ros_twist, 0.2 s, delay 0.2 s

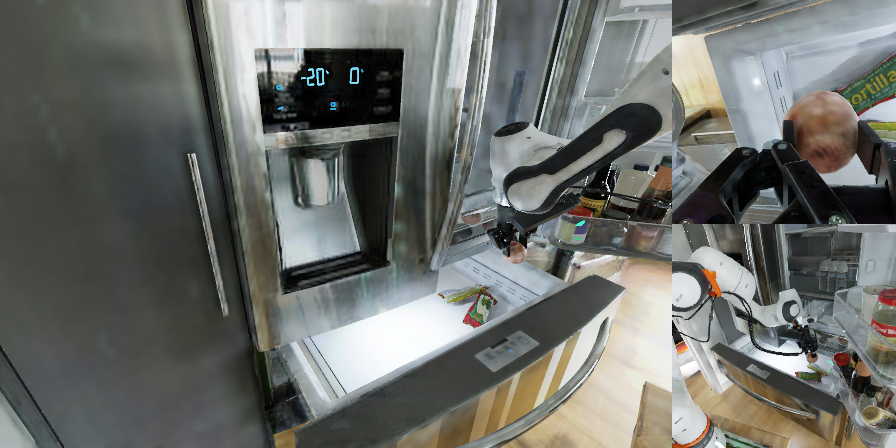R 480 -321 303, -10 -32 -94, 47 82 -33, 47. Camera 268 547 747, 65 -63 -43, -70 -71 -2

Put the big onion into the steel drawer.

twist: {linear: {x: -0.010, y: -0.020, z: -0.101}, angular: {x: -0.03, y: 0.05, z: -0.03}}
gripper: {position: 0.006}
